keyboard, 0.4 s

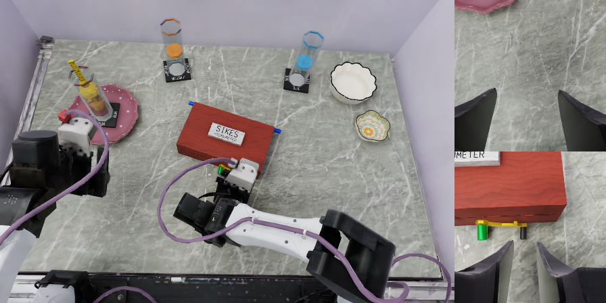R 66 793 260, 33 42 84, 93 0 -37, 25. L -268 696 244, 13 76 63, 98 0 -20, 69. Camera 851, 4 92 40, 100 -5 0

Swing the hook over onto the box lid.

R> d3 f15 w9 x1
